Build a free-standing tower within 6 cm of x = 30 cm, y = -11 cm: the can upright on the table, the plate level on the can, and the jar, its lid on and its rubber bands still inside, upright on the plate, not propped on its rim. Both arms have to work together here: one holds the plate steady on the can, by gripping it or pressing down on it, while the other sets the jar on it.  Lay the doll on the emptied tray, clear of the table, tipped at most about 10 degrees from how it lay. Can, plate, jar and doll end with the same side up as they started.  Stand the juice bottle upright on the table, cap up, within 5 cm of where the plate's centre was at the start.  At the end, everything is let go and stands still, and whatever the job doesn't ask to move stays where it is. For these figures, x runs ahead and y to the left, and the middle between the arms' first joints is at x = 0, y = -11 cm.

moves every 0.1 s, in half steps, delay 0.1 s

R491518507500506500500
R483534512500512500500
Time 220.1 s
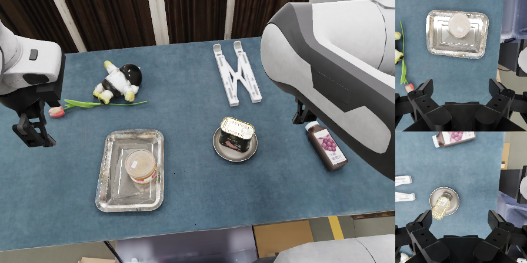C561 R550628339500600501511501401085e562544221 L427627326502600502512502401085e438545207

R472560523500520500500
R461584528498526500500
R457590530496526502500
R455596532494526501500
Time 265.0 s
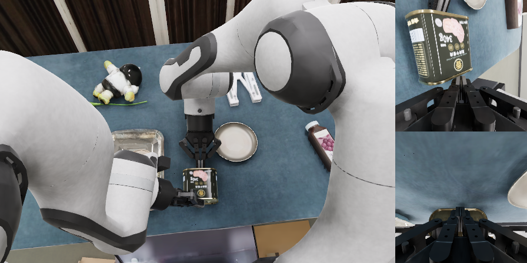C561 R502702332502565424600499502002e545567318 L502691303573568502568427493001e447540265

R496502500 L501476550502490496499
L501478550502490496499
L501478550504490496499
L501478550504490496499
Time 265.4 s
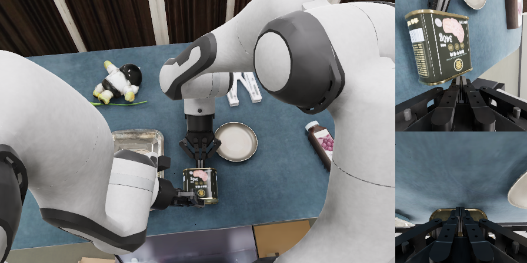C561 R502702332502565424600499502002e544567318 L502691303573568502568427493001e447540265

L501478550504490496499
L501478550504490496499
L501478550504490496499
L501478550504490496499
L501478550504490496499
L501478550504490496499
R500500500 L500500500500500500499
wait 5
R504498502 L500498504
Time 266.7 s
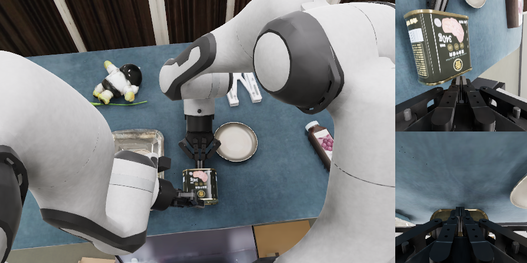C561 R501702332501565424600500501002e544567318 L502691303573568501568427493001e447540265

R504498504 L499498506
R504498504 L499498506
R504498504 L499498510
R504498504 L499498514
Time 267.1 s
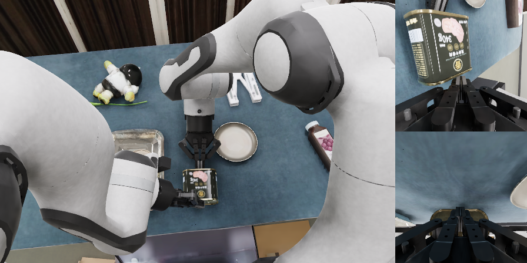C561 R501702332501565424600500501002e544567318 L502691303573568501568427493001e447540265

R504498504 L498494518
R504498502 L498492522
R504498502 L500488522
L500486524
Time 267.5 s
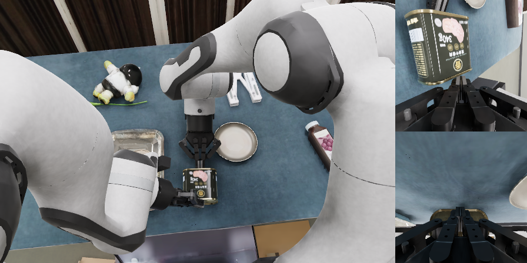C561 R501702332501564424600500501002e544568318 L501691303573568501568427492001e447540265

L502482524
L503478526
L504478524
L502480524
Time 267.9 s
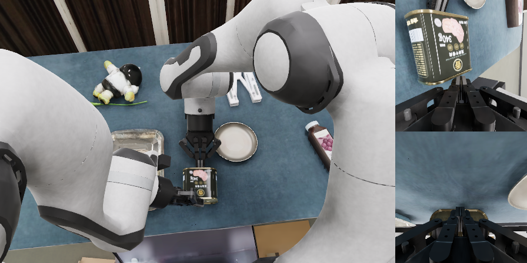C561 R501702333501565424600500501002e544568318 L501691304573569500568427492001e447540265

L502480522
R500498496 L502480522
R500498496 L502480522
R500498496 L502480522
R500498496 L502482520
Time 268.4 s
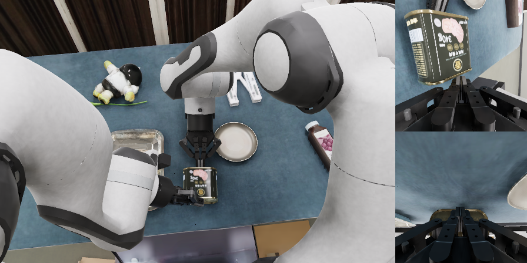C561 R502702333501565424600500501002e544568318 L501690304573569500568427493001e447540265

R500498496 L500486518
R501498494 L498490516
R501498492 L497496512
R501498490 L497498510
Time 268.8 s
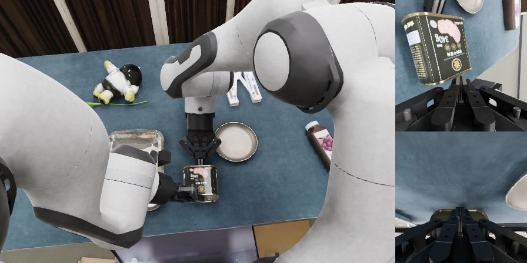C561 R502702334501565424600500501002e544568318 L502688306573568501568427493001e446539263

R501498490 L497500508
R501498490 L497500508
R501498490 L497500508
R501498490 L497500508
R501498490 L497500508
R501498490 L497500508
R501498490 L497500508
R501498490 L497500508
R501498490 L497500508
R501500490 L497498510
R501500490 L497494512
R501500490 L497492514
R501500490 L498488516
R501500490 L498486518
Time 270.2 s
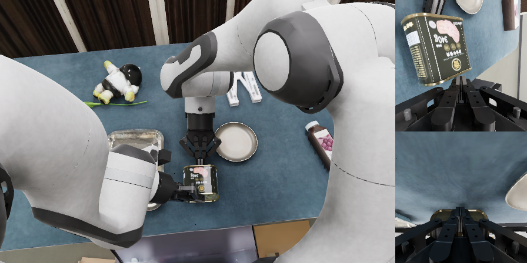C561 R502702334501565424600500501002e544568318 L502688306573568500568427493001e446539262

R501500490 L496486518
R501500490 L496486518
R501500490 L494486518
R501500490 L494488518
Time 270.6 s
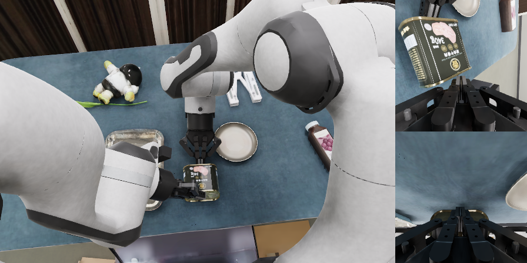C561 R502702334501565424600500501002e544568318 L503685307573568501568427493001e445538260

R501500490 L492490517
R501498492 L492492515
R501498492 L492494515
R501498492 L493496513
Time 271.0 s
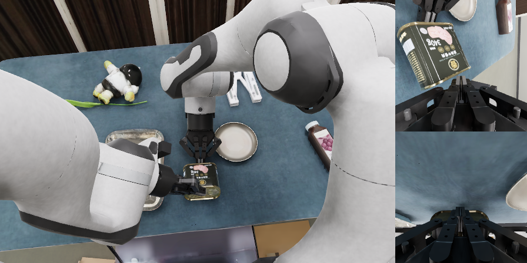C561 R502702333501565424600500501002e544568318 L503683309574568501568427492001e444538258

R499498492 L493496513
R499498492 L493502509
R499498492 L492506503
R499498492 L492510499
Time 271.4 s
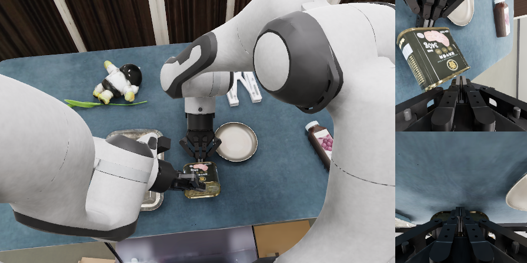C561 R502702333501565424600500501002e544568319 L503680311574567502567427492001e443537256

R499498492 L492512497
R499498492 L492514495
R499498492 L492514495
R499498492 L492514495
R499498492 L492514495
R499498492 L494514495
R499498492 L494514495
R499498492 L494514495
R499498492 L494514495
R499498492 L494514495
R499498494 L494512499
R501498494 L493508505
R500498496 L493506511
R500498496 L494504518
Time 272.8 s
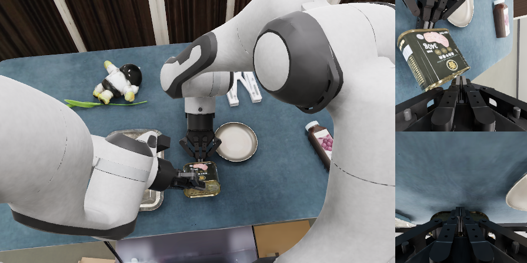C561 R502702333501565424600500501002e544568319 L502680312574568502568427492001e443537256

R500498498 L494502522
R500498500 L494502524
R500498504 L494504525
R499498506 L492506523
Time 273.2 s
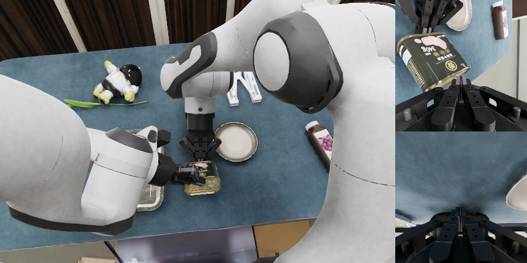C561 R502702333501565424600500501002e544568319 L503678315574568502568427492001e442537255

R499498512 L492510521
R498498516 L492514515
R500498524 L493518509
R499498532 L494516516
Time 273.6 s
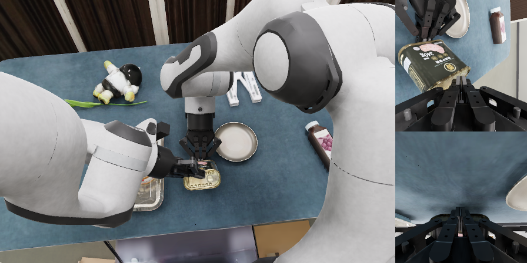C561 R502702333501564423600500502002e544568319 L502676318574568503568427492001e442537255

R498498542 L496516520
R497498550 L496516524
R496496558506500499499 L498518524
R498496562506500499499 L500522516494502501499
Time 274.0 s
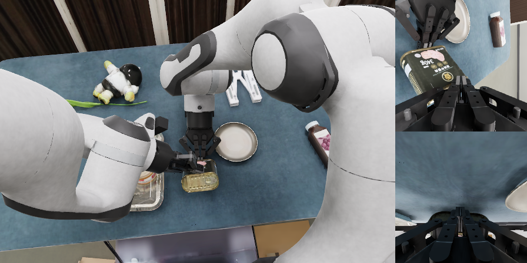C561 R501702335502562422600500502002e544570320 L501674322573568505568427492001e441537255

R500498564508502499499 L506528505492504501499
R500502564508502499499 L508534499490506501499
R502504562506502499499 L510538497490506501499
R502504560506502497499 L510538497490506501499
